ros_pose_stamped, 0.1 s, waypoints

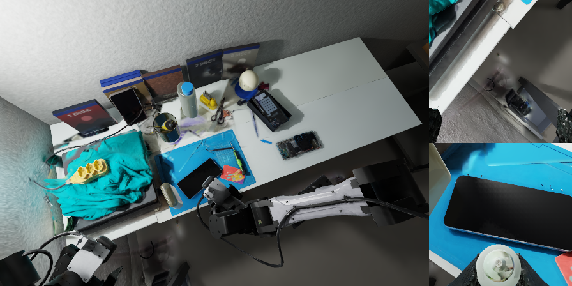R 212 -39 60, 69 18 -70, 27 -96 2, 25. L 212 275 190, 14 -30 -94, -91 -42 0, 88. Camera 147 -1 768, 27 -19 -94, -56 -83 1
right_pose: {position: {x: 0.2122, y: -0.0392, z: 0.0605}, orientation: {x: -0.912, y: -0.130, z: -0.387, w: 0.043}}
right_gripper: {position: 0.0255}
left_pose: {position: {x: 0.2122, y: 0.2753, z: 0.1895}, orientation: {x: 0.831, y: -0.530, z: 0.143, w: 0.091}}
left_gripper: {position: 0.0881}

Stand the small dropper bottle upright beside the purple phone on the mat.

right_pose: {position: {x: 0.2166, y: -0.0295, z: 0.0596}, orientation: {x: -0.902, y: -0.113, z: -0.414, w: 0.051}}
right_gripper: {position: 0.0000}
left_pose: {position: {x: 0.2118, y: 0.2753, z: 0.1895}, orientation: {x: 0.830, y: -0.533, z: 0.140, w: 0.089}}
left_gripper: {position: 0.0878}
